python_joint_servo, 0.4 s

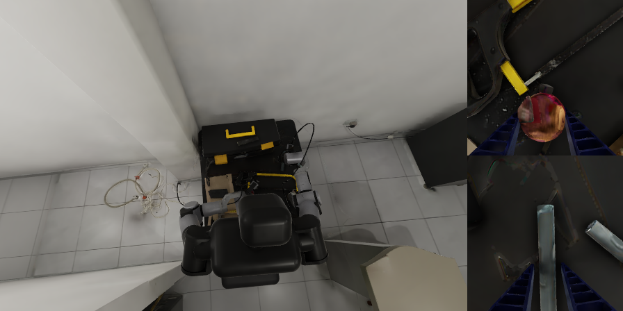R joints -38 -26 4 -57 -26 67 -72, 485 -324 20, 34 -2 -94, -28 -96 -8, 36. L joints -37 23 -71 -104 14 72 47, 269 -49 34, 33 -30 -89, -68 -73 -1, 53. Camera 49 56 1369, 35 -1 -94, -9 -100 -2
right.servo_j([-0.671, -0.447, 0.072, -0.992, -0.459, 1.175, -1.251])
right.gripper.move(0.036)
left.servo_j([-0.641, 0.396, -1.235, -1.822, 0.243, 1.251, 0.829])
left.gripper.move(0.053)

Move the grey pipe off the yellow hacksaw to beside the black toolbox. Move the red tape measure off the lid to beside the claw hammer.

right.gripper.move(0.037)
left.servo_j([-0.624, 0.386, -1.253, -1.805, 0.217, 1.234, 0.819])
left.gripper.move(0.012)
